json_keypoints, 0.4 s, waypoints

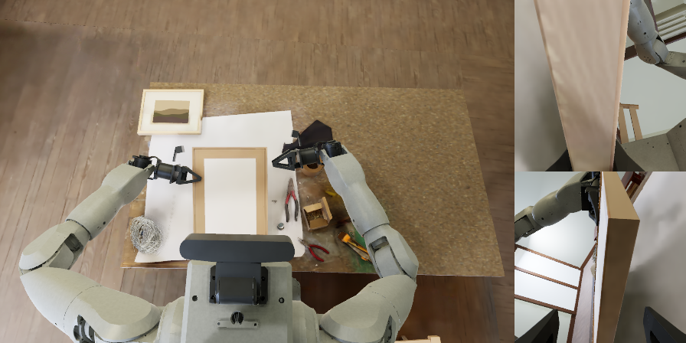R 541 -83 147, -22 97 -10, 46 1 -89, 57. L 481 195 116, -16 -98 -9, -41 -2 91, 16. Camera 75 -28 1284, 35 1 -94, 4 -100 0
{"right": {"points": [566.6, -199.2, 158.3, 522.9, -83.2, 181.2, 558.3, -82.1, 112.3]}, "left": {"points": [500.5, 313.0, 127.7, 473.6, 194.8, 133.0, 488.7, 195.5, 99.8]}}

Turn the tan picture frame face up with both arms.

{"right": {"points": [569.8, -188.9, 157.0, 527.3, -72.3, 180.6, 562.0, -72.0, 109.6]}, "left": {"points": [500.5, 313.0, 127.7, 477.0, 194.9, 125.5, 485.2, 195.3, 107.3]}}
